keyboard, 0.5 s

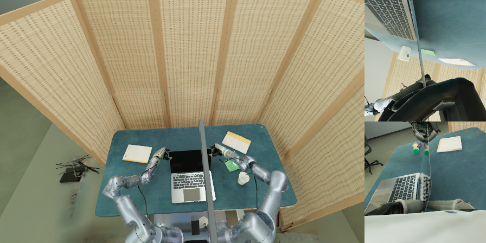R 169 1118 601, -90 41 -16, -7 24 97, 3, tips -7 100 104, -29 110 141, -33 74 91, -46 78 77, -59 77 63. L -99 1121 583, 91 41 -4, -7 25 97, 3, tips 2 109 95, 25 115 126, 34 86 85, 42 90 62, 55 91 47. Camera 1272, -2 78 63, 100 2 0

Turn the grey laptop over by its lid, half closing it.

R> r47 w5 i10 x3 L> a1 r47 w7 i10 j1 x3
